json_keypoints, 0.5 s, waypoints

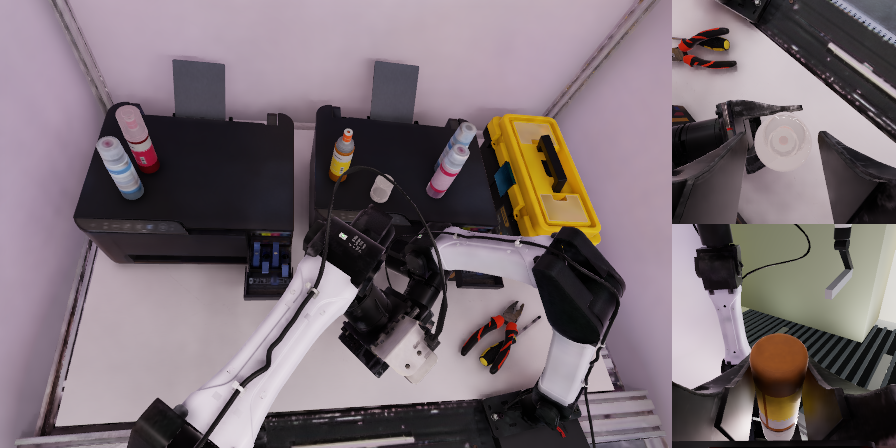R 136 -4 145, -69 66 -29, -71 -71 7, 35. L 136 9 234, -54 -59 -60, -55 79 -28, 57. Camera 36 211 821, 46 -22 -86, -20 -97 15
{"right": {"points": [219.3, -83.6, 179.6, 156.0, 15.4, 142.6, 117.0, -23.6, 146.4]}, "left": {"points": [200.5, 79.9, 306.4, 114.9, 39.3, 223.4, 157.4, -21.1, 244.7]}}

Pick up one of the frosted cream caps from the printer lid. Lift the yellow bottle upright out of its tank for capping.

{"right": {"points": [220.5, -83.5, 179.4, 144.5, 2.8, 143.7, 130.4, -11.2, 145.5]}, "left": {"points": [200.9, 78.2, 302.2, 112.8, 38.6, 220.5, 156.6, -24.5, 243.1]}}
